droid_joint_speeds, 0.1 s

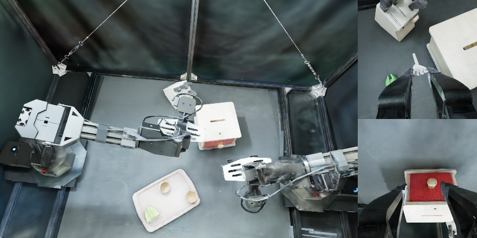R joints 11 -12 37 -22 66 -82, 25 -192 128, 35 6 -94, -23 97 -2, 45. L joints 0 21 -5 44 74 -95, 143 4 169, 68 -8 -73, -13 -99 -2, 18. Camera -199 5 940, 42 2 -91, 9 -100 2

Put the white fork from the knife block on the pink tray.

[0.00, 0.00, 0.00, 0.00, 0.00, 0.00, 0.34, -0.03, -0.41, 0.56, -0.11, -0.62, 0.46, 0.79]
